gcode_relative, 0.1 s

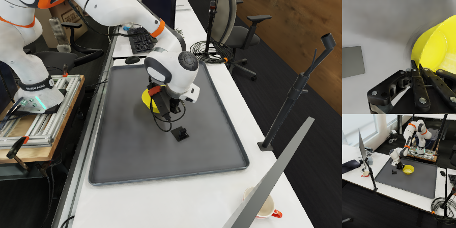R 596 -127 65, -17 37 -91, -40 82 41, 4. Camera 561 -776 674, 5 70 -71, 100 -8 0

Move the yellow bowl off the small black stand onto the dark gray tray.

G91 G1 X0.0 Y0.0 Z0.0 A0.0 B0.0 C0.0 S0.0
